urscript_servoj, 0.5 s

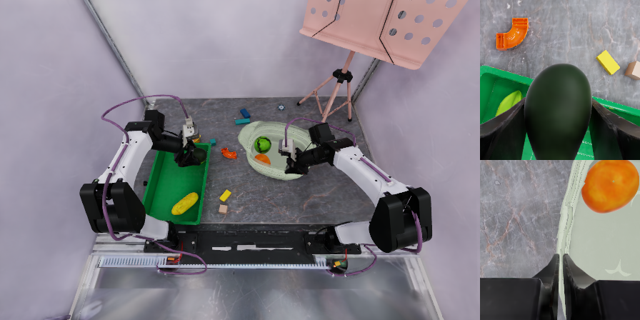R joints 14 80 56 -44 -43 -59, 254 -142 126, 8 73 -68, 99 -13 -2, 4. L joints 2 86 72 -64 52 71, 290 203 179, 15 -78 -60, -97 -24 7, 56. Camera -111 13 855, 49 3 -87, 1 -100 -3
servoj([0.2462, 1.4006, 0.9804, -0.7741, -0.7488, -1.0280]) # right
rq_move(243) # right
servoj([0.0387, 1.5057, 1.2530, -1.1199, 0.9054, 1.2398]) # left
rq_move(86) # left

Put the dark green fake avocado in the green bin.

rq_move(255) # right
servoj([0.2811, 1.5016, 0.8043, -0.7971, 0.9932, 1.5081]) # left
rq_move(107) # left
